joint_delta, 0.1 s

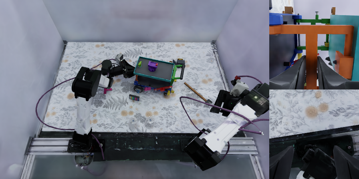R joints -50 50 68 -90 -25 -28, 111 -348 213, 49 5 -87, -26 -95 -20, 56. L joints -16 129 62 66 56 -90, 419 24 118, 32 -95 0, 0 0 100, 14. Camera -194 36 937, 50 1 -86, 0 -100 -1

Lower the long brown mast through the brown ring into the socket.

R479519501520521644501 L497497497499495500486
